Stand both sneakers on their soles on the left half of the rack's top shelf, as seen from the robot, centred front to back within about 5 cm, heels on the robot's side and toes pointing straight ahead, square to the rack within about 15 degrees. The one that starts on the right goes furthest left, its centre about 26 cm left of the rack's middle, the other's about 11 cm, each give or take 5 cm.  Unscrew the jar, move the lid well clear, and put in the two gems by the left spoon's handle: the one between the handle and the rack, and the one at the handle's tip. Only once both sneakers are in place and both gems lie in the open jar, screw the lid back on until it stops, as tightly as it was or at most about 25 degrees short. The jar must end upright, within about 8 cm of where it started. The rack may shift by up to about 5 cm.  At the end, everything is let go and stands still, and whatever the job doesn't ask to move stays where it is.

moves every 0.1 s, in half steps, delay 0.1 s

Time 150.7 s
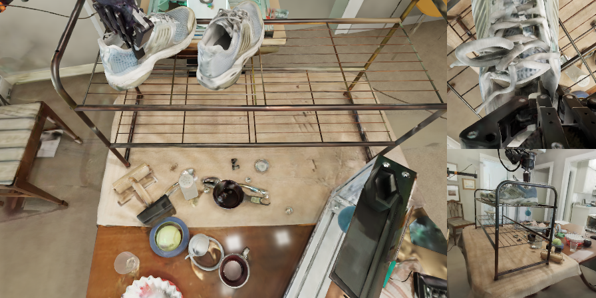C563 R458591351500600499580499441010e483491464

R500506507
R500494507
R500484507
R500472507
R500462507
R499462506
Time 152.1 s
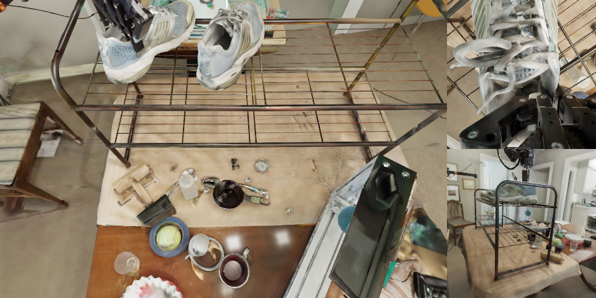C563 R458587352500600500581500441010e483490466

R500496493
R500504496
R500508496
R499508497
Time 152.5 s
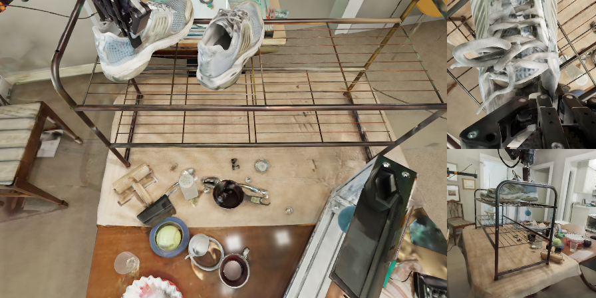C563 R458585352500600500581500441010e483490467

R500508496
R500506496
R500504496
R499500495
R499498495
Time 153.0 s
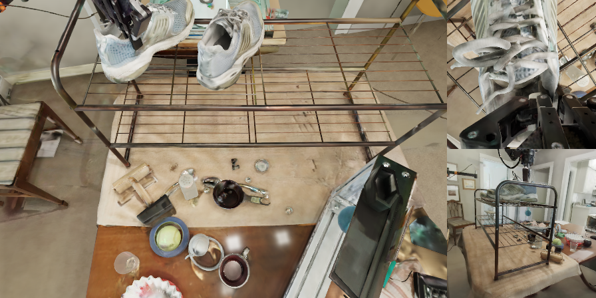C563 R458586352500600500581500441010e483490466

R499498497
hold
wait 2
R497472501500490500491
R496444500500482500491
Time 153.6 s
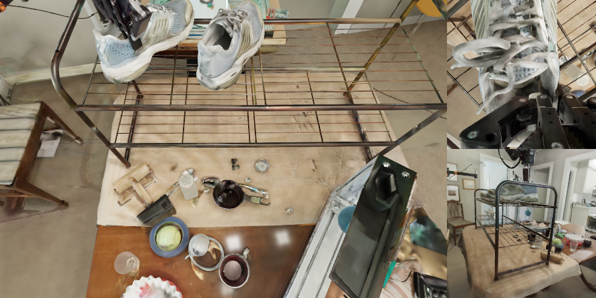C563 R458586351500600500581500441010e483490466

R492400502501466498491
R491368504501456498491
R493352507501448498491
R495348511499446497491
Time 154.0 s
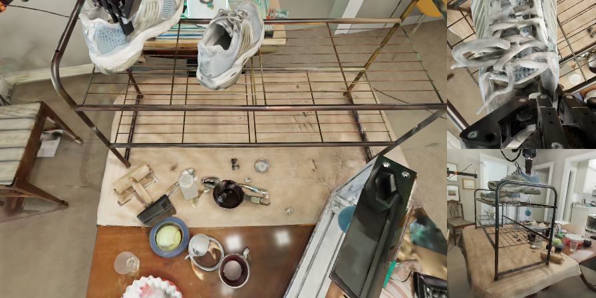C563 R457573350499600500588501452010e483490466

R511378516499442497491
R526406516501440498491
R545440518501438498491
R557462518501438498491
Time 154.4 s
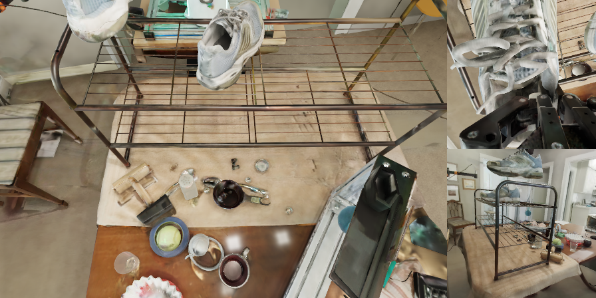C563 R458555351499600500597501477010e484490469

R565480521501438498491
R569488526501438498491
R572492528501438498491
R573496530501438498491
